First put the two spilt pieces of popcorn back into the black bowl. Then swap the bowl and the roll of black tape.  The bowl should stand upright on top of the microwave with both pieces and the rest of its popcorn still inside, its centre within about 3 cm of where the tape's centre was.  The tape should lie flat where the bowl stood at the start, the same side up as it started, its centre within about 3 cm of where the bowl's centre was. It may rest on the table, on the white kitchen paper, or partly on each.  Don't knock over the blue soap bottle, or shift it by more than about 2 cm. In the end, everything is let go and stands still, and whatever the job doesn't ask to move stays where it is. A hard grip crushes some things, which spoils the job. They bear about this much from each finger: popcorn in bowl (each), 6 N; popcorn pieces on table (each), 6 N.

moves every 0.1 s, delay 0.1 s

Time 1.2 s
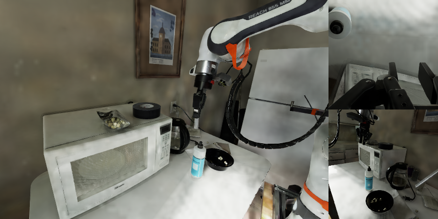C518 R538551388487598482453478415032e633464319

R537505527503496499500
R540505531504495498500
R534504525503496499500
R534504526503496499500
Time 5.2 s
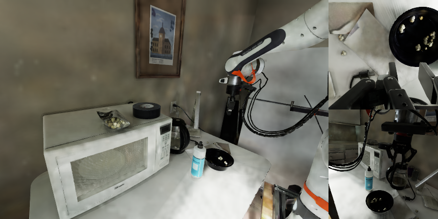C518 R603565448500600499467499406032e625464336

R503499505
R501500502
hold
hold
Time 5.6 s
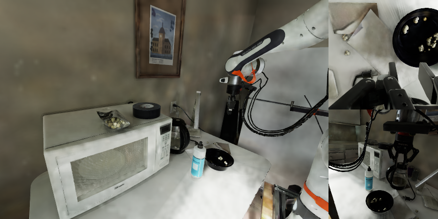C518 R604565450501600500467500405032e625464336

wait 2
R497512507500502501500
R496525515500504501500
R494537522500507501500
R495532518499506500500
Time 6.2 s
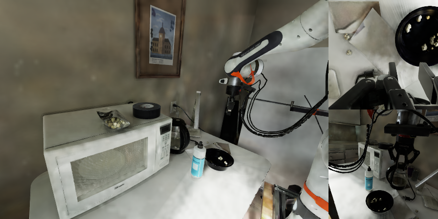C518 R604568452500600501466501406032e623464338

R494534520499506500500
R493534523499506500500
R492537527499508501500
R495528521499506500500
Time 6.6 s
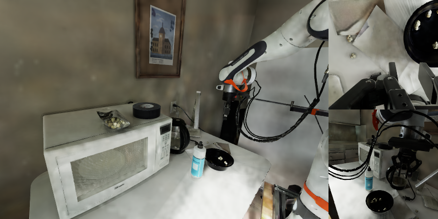C518 R602578457500600501460501408032e617467346

R495531523499506500500
R494533524500506500500
R493537527500508501500
R495528521500506501500
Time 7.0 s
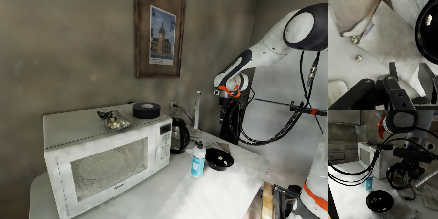C518 R601587463501600500455501411032e609470355

R494531522499506501500
R491533524500506501500
R489537527500507501500
R491529521500505501500
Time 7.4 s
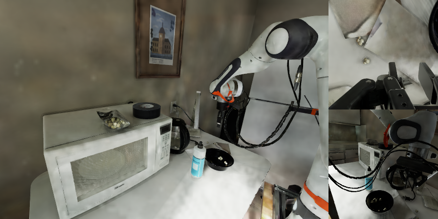C518 R601597469501600500449501414032e604476363

R491532522499506501500
R490534524499507501500
R489537527500508502500
R491529522500507501500
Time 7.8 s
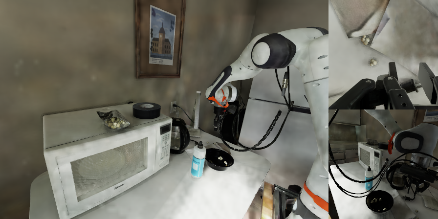C518 R600606475501600500445501416032e599482371

R490532523500508501500
R489534524500509501500
R487535526500510502500
R489529522500509502500
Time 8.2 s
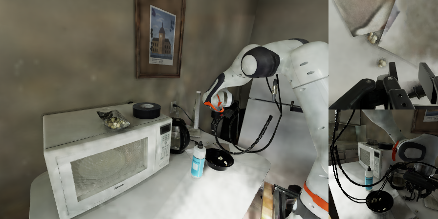C518 R599616481501600500442501419032e596490378

R490527520500508502500
R490523518500508502500
R489519517500508502500
R489517515500508502500
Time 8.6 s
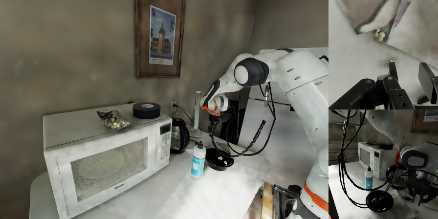C518 R598624486502600500438501421032e594497384

R490514513500507502500
R490512510500506502500
R491510508500506502500
R491508507500506502500
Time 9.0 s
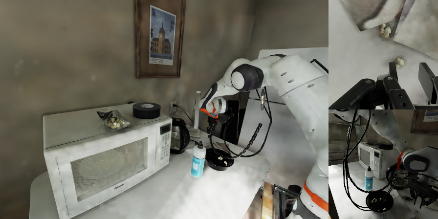C518 R598628489502600500436501423032e593502387

R491508507500506502500
R491508507500506502500
R491506505500505502500
R492504503499505502500
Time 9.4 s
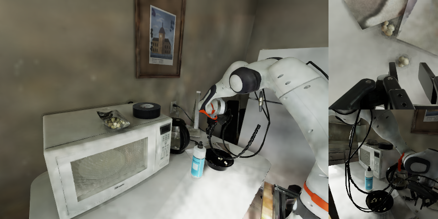C518 R598631491502600500435502424032e593504388

R492501502499504503500
R492500501499504503500
R492499500499504503500
R492499499499504503500
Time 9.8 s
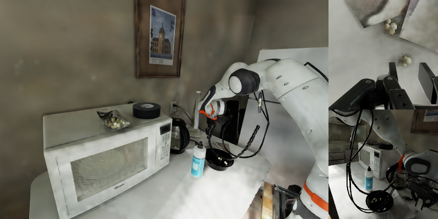C518 R597631492502600501434502425032e593505389

R493499498499504502500
R495499498499503501500
R497499498
R499499498
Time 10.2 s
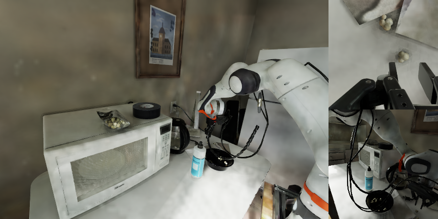C518 R596632492500600500432501427032e593506389

hold
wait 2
R500512501
R499524502500501500500
R499530502
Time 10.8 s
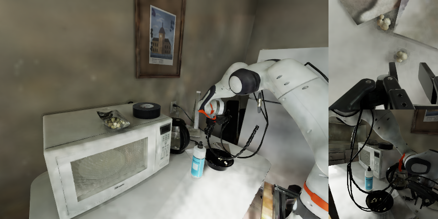C518 R595632492500600499431500428032e593506389

R500532504
R501527507
R500521508
R500513508
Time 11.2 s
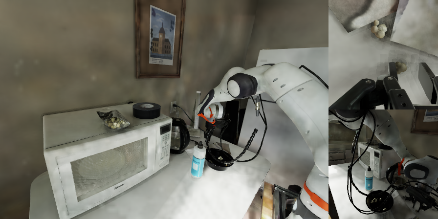C518 R595640490500600497430498428032e593510392

R500507508
R500503508503500500483
R500502507503500500483
R500502506503500500486
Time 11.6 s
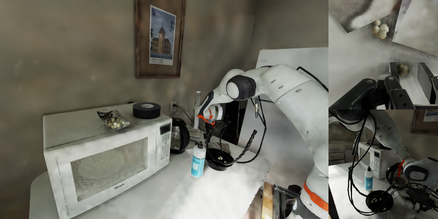C518 R595642491500600498430498428025e593512392

R500503505
R500503504
R501503502
R501502501
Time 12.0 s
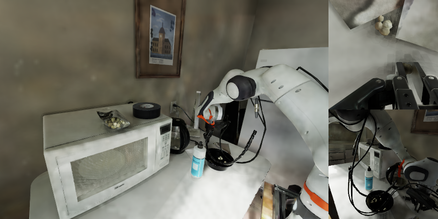C518 R595642492500600500430500428015e593512392

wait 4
R500495499
R500489499
R500477499
R500465499
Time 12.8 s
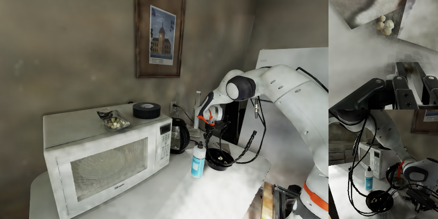C518 R595642493500600500430500428015e593512392

R500452498
R502443495
R503454490497499498500
R504468487497499497500
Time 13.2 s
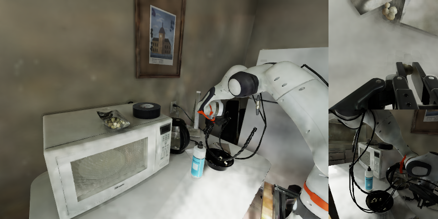C518 R594630496497600503430500429015e594508391

R505484485497499497500
R506493484497500496500
R506496484497500496500
R506495486497500496500
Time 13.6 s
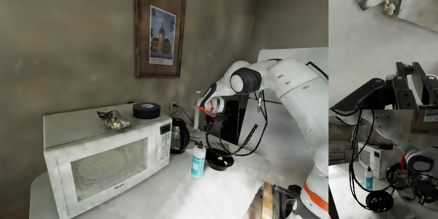C518 R594628496497600502430500428015e594505389

R504494489497500497500
R502493492
R502494496
R501497498
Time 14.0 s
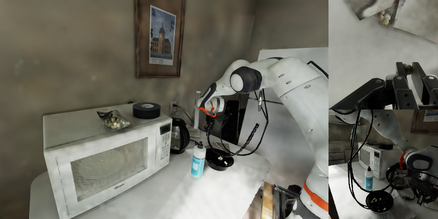C518 R595627493500600500430500428015e594504388

hold
hold
R500502501
R499502502
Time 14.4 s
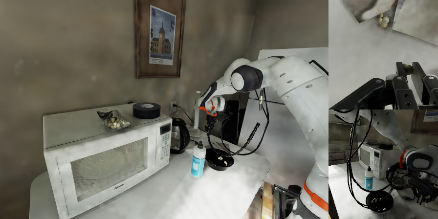C518 R595626492500600499430500428015e594502387

R499501502
R499501502
R499501502
R499501502
R499501502
R499501502
R499499488501501500500
R499497473501502500500
R499495461501503500500
R500491451501504500500
R501487445501505500500
R503485445501505500500
